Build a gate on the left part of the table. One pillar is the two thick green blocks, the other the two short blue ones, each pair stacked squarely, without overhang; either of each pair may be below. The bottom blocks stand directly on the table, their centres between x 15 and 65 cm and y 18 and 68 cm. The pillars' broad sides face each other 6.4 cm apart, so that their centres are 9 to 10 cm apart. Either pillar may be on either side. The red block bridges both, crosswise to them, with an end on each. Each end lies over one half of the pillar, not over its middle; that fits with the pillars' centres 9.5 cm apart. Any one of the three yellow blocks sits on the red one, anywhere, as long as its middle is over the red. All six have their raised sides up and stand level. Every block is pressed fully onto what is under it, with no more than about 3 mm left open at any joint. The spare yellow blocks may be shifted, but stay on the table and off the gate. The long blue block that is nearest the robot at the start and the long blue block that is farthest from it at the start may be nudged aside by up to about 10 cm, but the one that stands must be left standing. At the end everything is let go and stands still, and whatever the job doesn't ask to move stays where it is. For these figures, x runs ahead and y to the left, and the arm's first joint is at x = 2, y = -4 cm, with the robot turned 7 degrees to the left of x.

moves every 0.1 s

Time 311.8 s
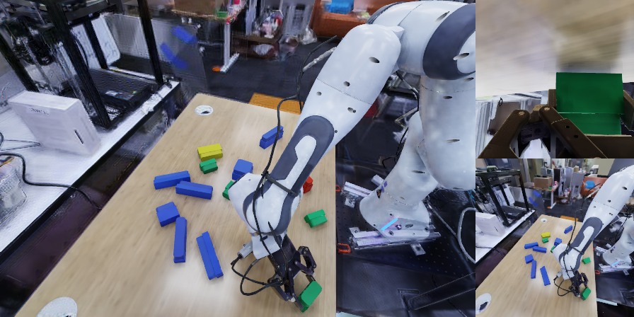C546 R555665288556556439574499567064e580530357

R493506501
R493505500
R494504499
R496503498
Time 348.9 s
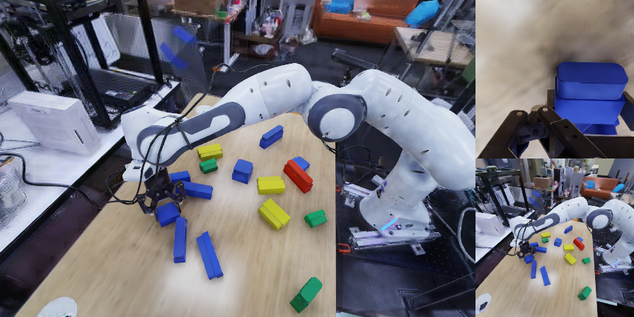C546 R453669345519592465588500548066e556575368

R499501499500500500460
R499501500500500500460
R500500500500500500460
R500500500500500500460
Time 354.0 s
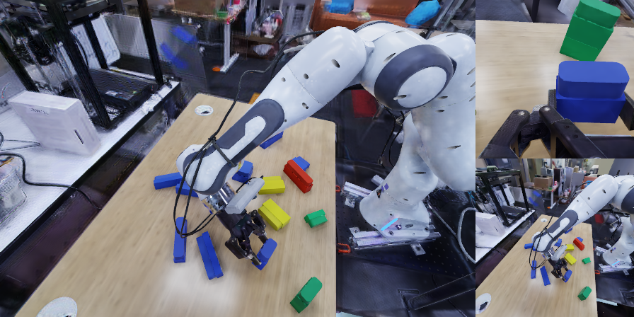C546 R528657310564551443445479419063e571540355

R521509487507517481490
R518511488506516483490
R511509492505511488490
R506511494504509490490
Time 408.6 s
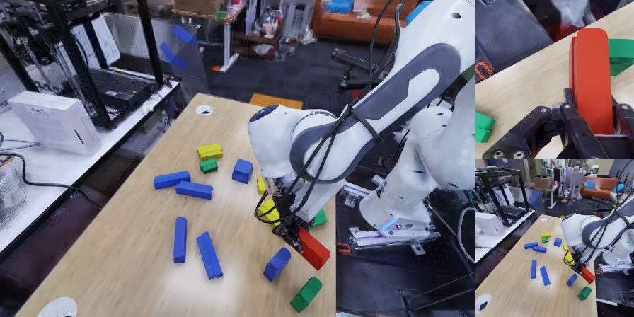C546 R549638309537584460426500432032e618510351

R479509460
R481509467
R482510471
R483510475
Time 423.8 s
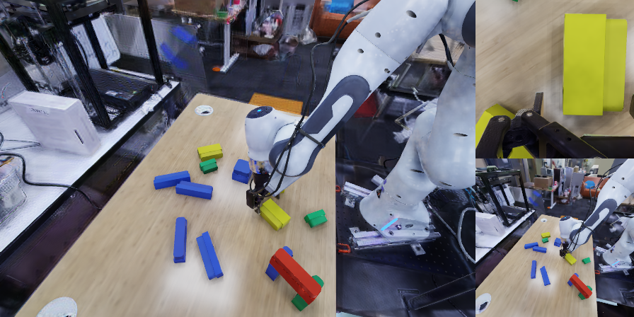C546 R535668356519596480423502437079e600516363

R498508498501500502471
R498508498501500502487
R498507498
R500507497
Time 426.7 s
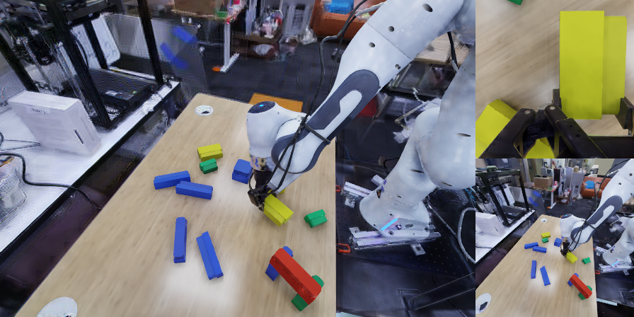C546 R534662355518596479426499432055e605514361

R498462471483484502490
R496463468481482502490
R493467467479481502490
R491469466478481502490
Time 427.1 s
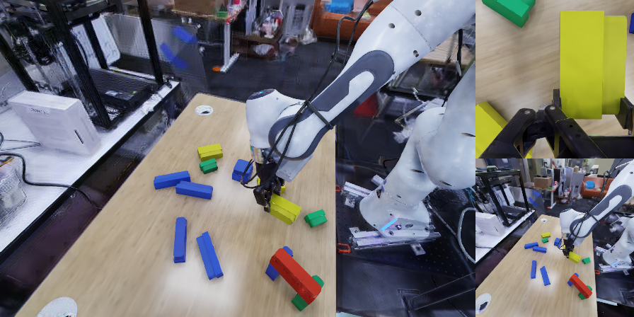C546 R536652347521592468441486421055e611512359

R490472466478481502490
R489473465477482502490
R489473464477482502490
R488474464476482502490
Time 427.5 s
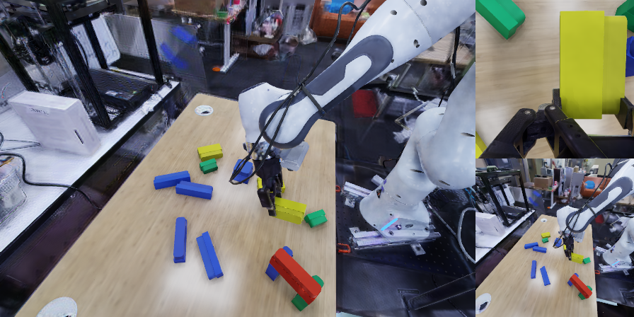C546 R536644339528585456458470415055e611512359

R487476464476482502490
R486478464475482502490
R485480463474482501490
R484480463474483500490
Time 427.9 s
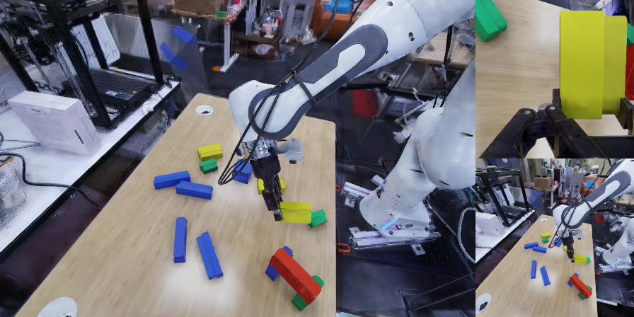C546 R537636330537576447475453415055e608513360

R483480462474483500490
R482480462473483500490
R482479462472484499490
R482479462472484499490
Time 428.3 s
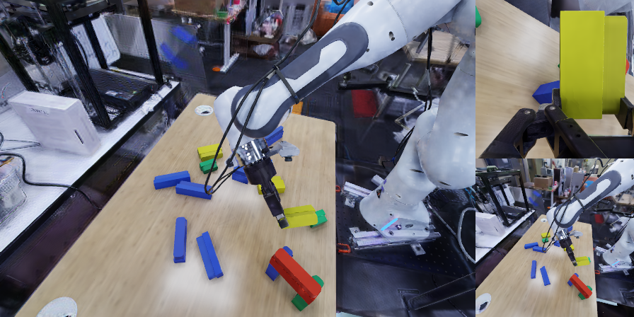C546 R537631321548565441490437423055e601516362

R482479463472485498490
R482478463471485498490
R482478462471485497490
R481478462470486497490
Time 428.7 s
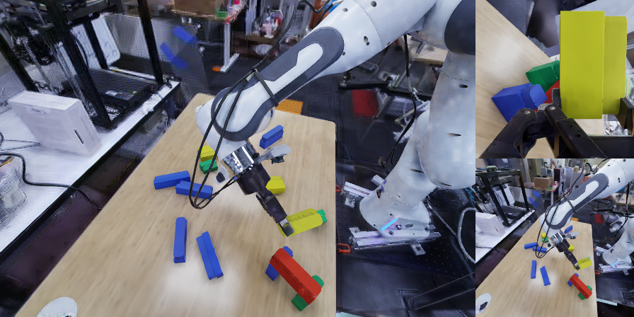C546 R537625312561550438501422438055e592521364

R481480462470486496490
R481481462470487496490
R481483462470487495490
R481484461469488494490
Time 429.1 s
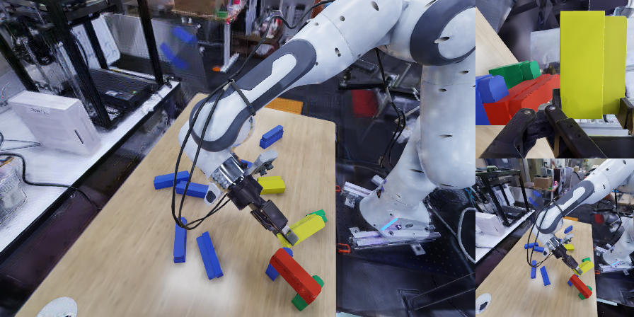C546 R536620303572533439506410458055e582529367

R482488460469488493490
R482492460469489493490
R481500463471490492490
R481506467473492492490
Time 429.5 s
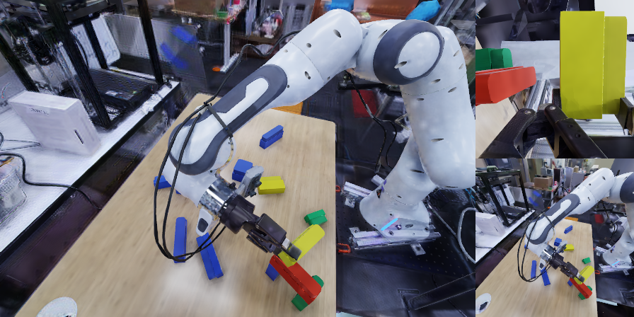C546 R536618293582515445505402479055e571541367

R481512475478495493490
R482515482482498495490
R484514489486499496490
R486508494489500498490
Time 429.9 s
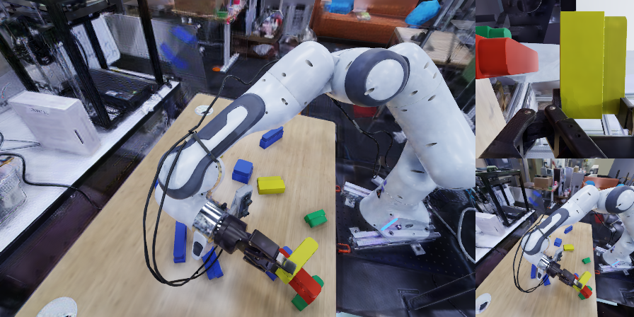C546 R534623288585504447500400491055e564553366

R488506496491501499490
R489506497493501500490
R490507497494501500490
R491506497494500500490
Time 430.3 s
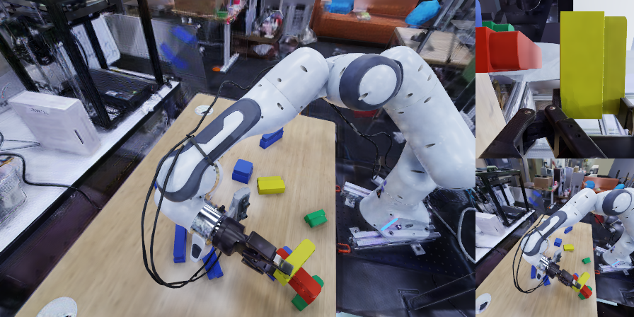C546 R533625288585503447499400493055e562555366

R492508497494500500490
R492510497494500500490
R492510497494501500490
R492509498494501500490
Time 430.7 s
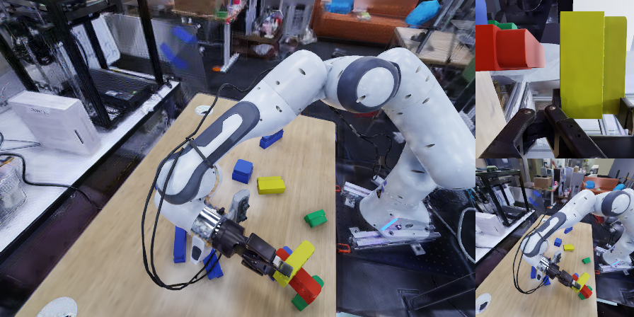C546 R533626288585502447499400494055e562557366

R491508498495501500490
R491507498495501500490
R491506498495501501490
R492506498495501501490
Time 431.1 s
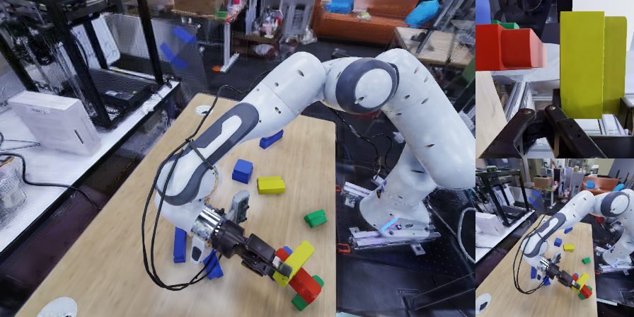C546 R533627288585502447499400494055e561558366

R492506498495501501490
R493505498496501500490
R495504498497500500490
R497501498
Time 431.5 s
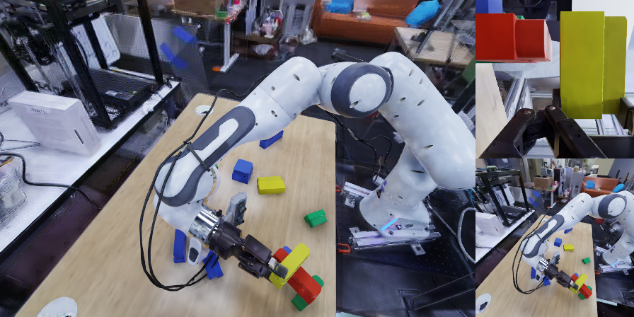C546 R531629288584501446499400497055e560560366

hold
R501497500
R501497501
R502498502
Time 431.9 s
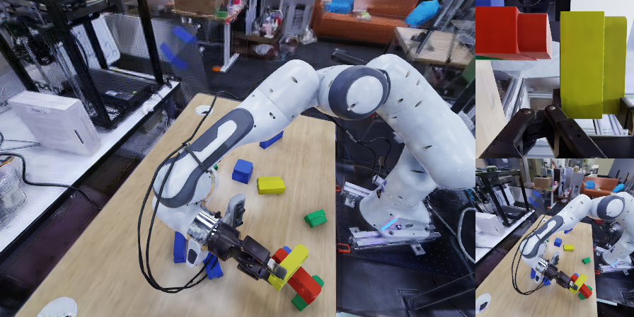C546 R531628287585500447499400499055e560562366

R502498501
R502499501
R501499501
R501499501
R501499501
R501499501
R501499501
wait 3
R502500500
hold
hold
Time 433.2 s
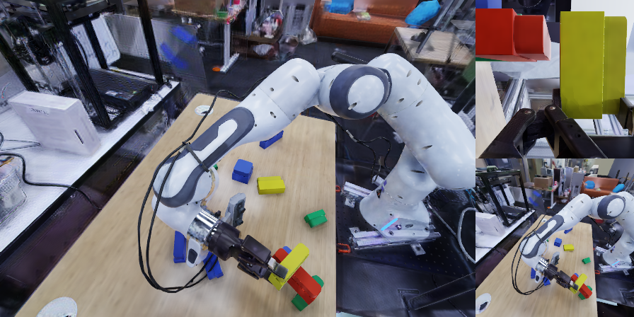C546 R531628287585501447500400498055e560561366

hold
hold
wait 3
R502500502
R505500505
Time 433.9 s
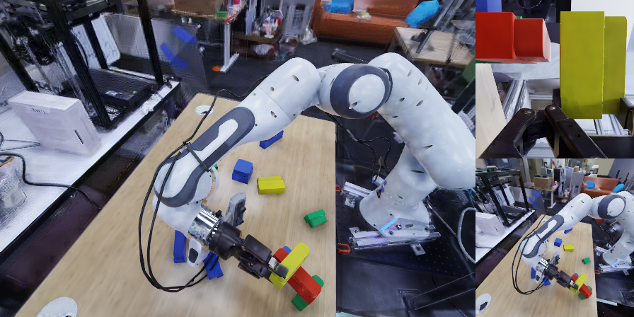C546 R532628288585501447499400498055e560561366

R508501508499501499490
R509502509
R509502509
R507502506
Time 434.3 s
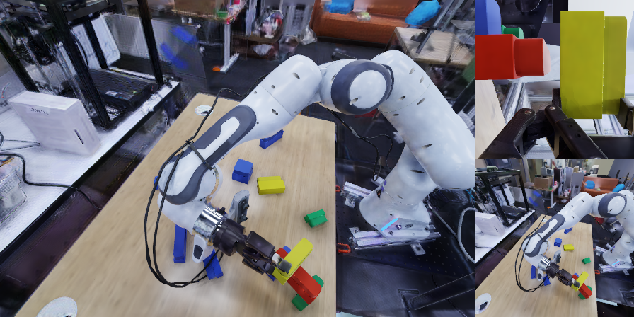C546 R534628290585499447497400497055e561559368

R505504504498501502490
R504506502498501502490
R502508501498501503490
R501509500498501503490
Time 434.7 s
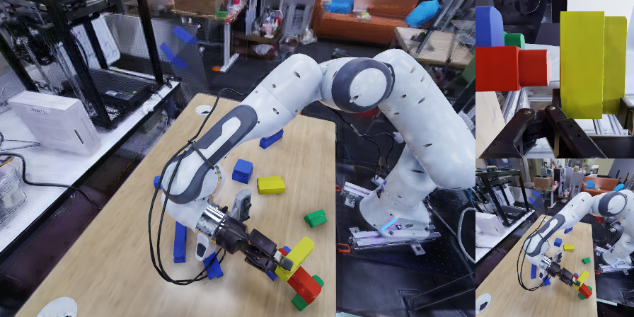C546 R535629291584498446496400497055e561558369

R500508499498500503490
R500507499498500502490
R499506499498500502490
R499506499498500502490
R499506499498500503490
R499506499498500503490
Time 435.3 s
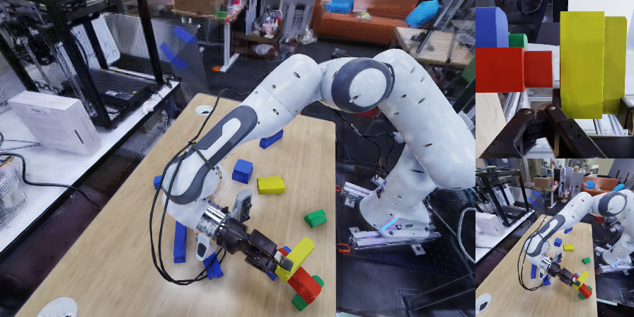C546 R535630292584499446497400498055e561558369

R499505499
R500504499
R500502499
R500502499
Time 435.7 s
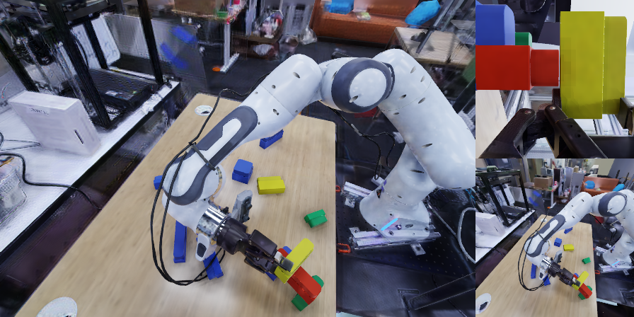C546 R535631292584500446499400499055e561559369

R499501499
hold
hold
hold
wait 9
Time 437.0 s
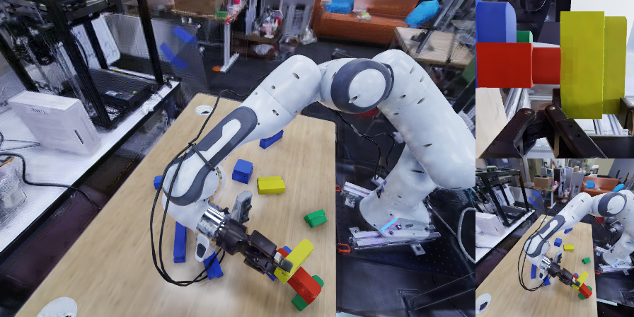C546 R535631291584500446499400499055e561559369

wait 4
R500500499
R499501499501500499490
R499501499
R499502499
R499502500
R499502500
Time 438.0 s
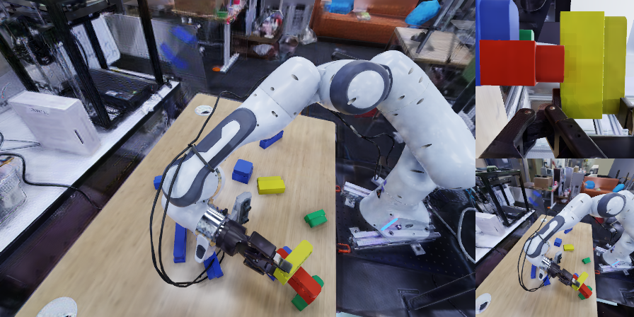C546 R535631291584500446499400500055e561560369

R499503500
R500503500
R500504500
R500504500
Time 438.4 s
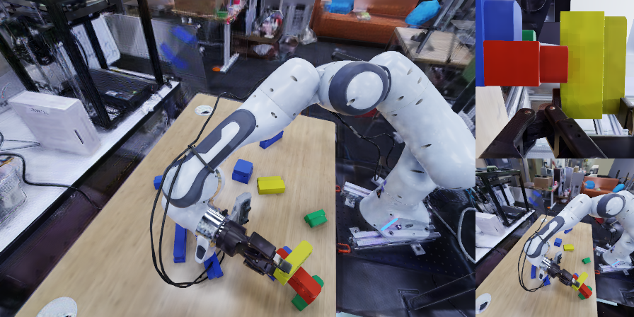C546 R535632291584499446499400500055e561560369

R499507500
R499509500
R499508499
R499509499
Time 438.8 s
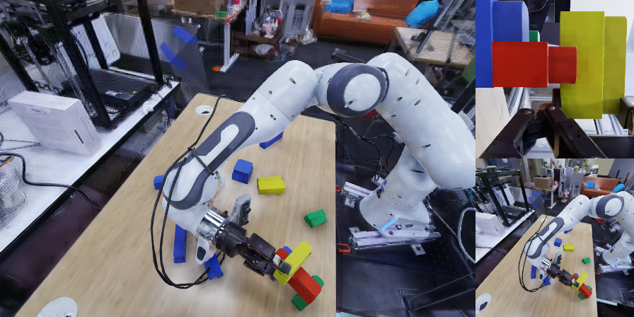C546 R535634291584499446498400499055e560562369

R499510499
R499510500
R499511500
R499513500
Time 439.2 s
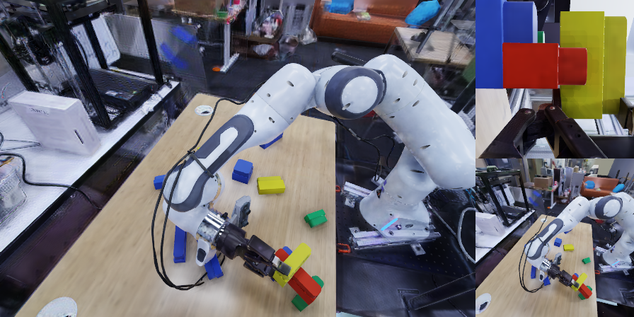C546 R535636291584499446498400499055e560563369

R498513500
R498513500
R498516500
R498518500
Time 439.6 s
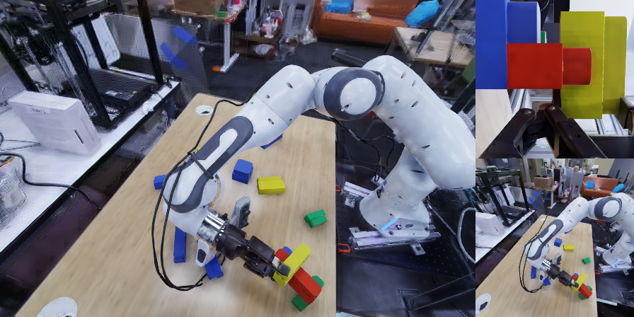C546 R535636291585498447497400499055e559564369

R500500500500500500490
hold
hold
hold
R500500500500500500520
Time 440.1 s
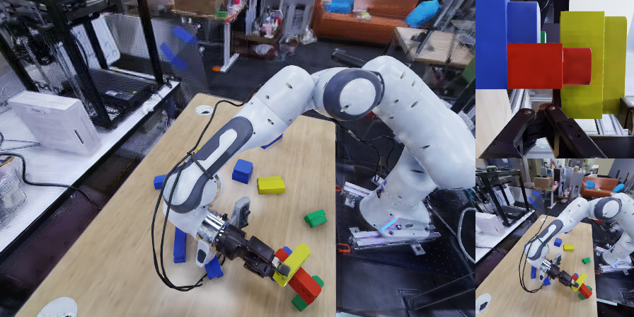C546 R535636291585498447497400499055e559564369

R500500500500500500520
R500500500500500500520
R500500500500500500516
hold
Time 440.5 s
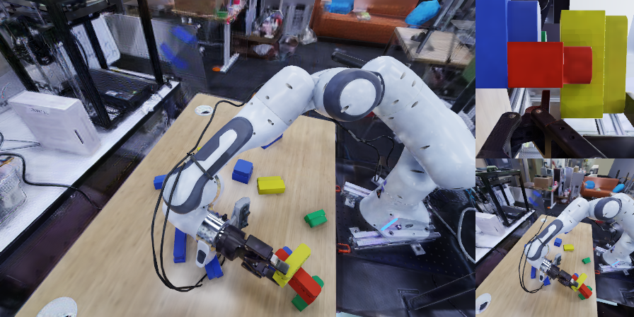C546 R535636291585498447497400499075e559564368

hold
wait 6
R495498500
R490498499
R477498498
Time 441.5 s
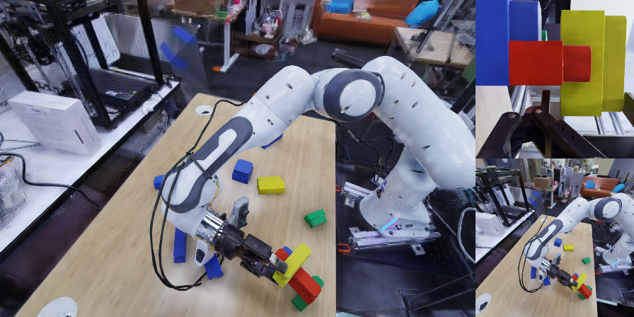C546 R534636291585499447499400499075e559565368

R469498496
R470500495
R470496495
R471491495500501497500
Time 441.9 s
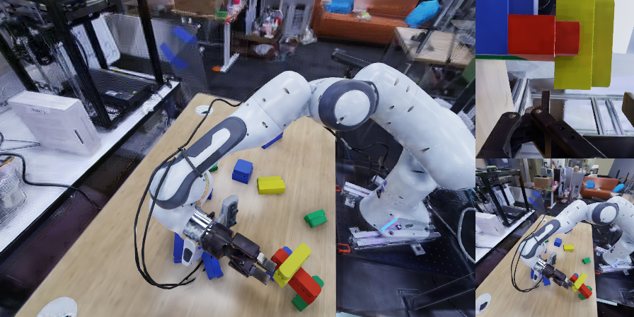C546 R527634291585500447500400500075e557569366

R475488496501501497512
R480486497501501497512
R485488497501501497512
R489490497500501497500
